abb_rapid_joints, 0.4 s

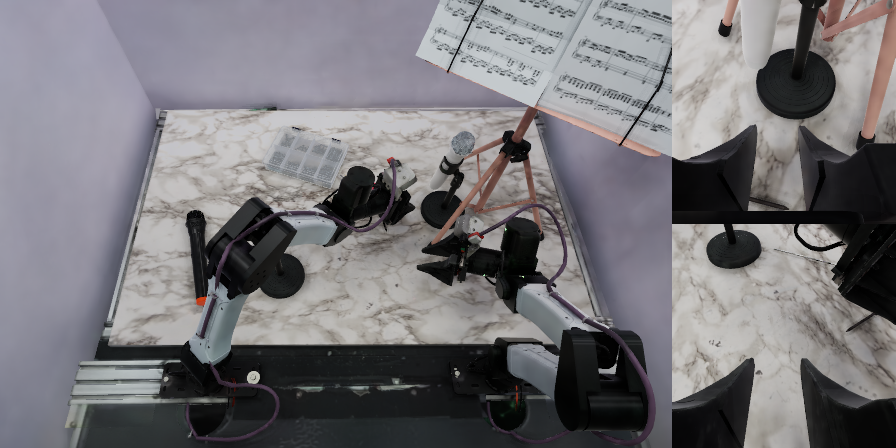R joints -1 63 16 17 -69 -29, 227 -155 118, 32 93 -17, 94 -33 -1, 40. L joints -44 123 73 35 19 4, 387 -134 98, 43 -87 -25, -89 -45 1, 34. Camera -169 47 963, 50 -1 -87, -1 -100 0
T_ROB_R: MoveAbsJ [-1.3,62.9,15.9,16.6,-69.5,-28.7], vmax, fine, tool0;
T_ROB_R: g_MoveTo 39.8;
T_ROB_L: MoveAbsJ [-43.6,122.8,72.6,34.9,19.1,4.4], vmax, fine, tool0;
T_ROB_L: g_MoveTo 34.0;

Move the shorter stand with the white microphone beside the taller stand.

T_ROB_R: g_MoveTo 39.2;
T_ROB_L: MoveAbsJ [-46.6,134.3,79.9,46.1,19.6,5.1], vmax, fine, tool0;
T_ROB_L: g_MoveTo 33.2;
